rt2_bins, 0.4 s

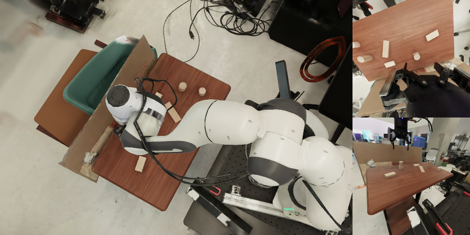R 660 115 136, -2 0 -100, 24 97 0, 88. Camera 357 311 1415, 14 -23 -96, -86 -52 0

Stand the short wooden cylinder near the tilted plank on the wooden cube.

0 128 128 128 128 128 128 0
